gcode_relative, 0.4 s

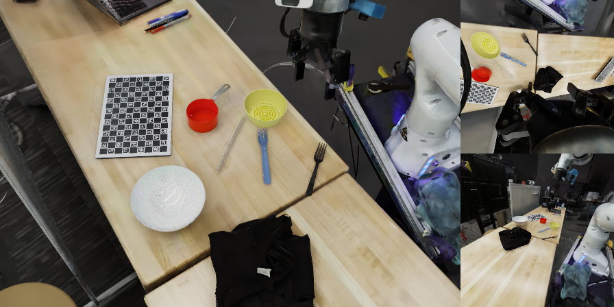R 343 1 331, 10 31 -95, -30 91 27, 88. Camera 681 569 1030, -16 -55 -82, -96 28 0

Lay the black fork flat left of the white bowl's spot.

G91 G1 X-12.5 Y-0.3 Z-51.6 A-3.4 B2.0 C6.6 S44.9
